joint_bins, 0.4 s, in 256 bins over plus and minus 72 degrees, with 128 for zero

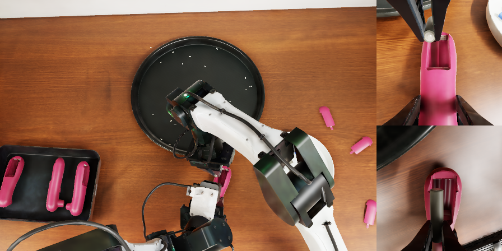R joints 41 133 106 -85 -5 58, 257 -4 57, -34 -18 -92, -24 -93 27, 9. L joints -67 92 17 29 -32 -44, 191 2 34, 70 -35 -63, -27 -94 22, 31. Camera 29 37 925, 37 3 -93, 0 -100 -3

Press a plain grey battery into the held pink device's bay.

128 132 128 128 127 129 0 128 128 128 128 128 128 48
